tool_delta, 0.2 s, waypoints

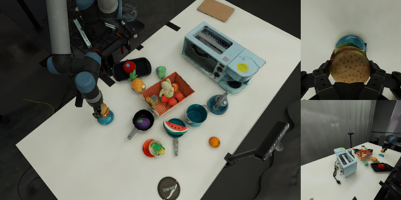R -263 941 421, 0 100 1, -2 -1 100, 65. Camera 1066, 0 89 45, 100 0 0

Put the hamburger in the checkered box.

R501498469501500500460
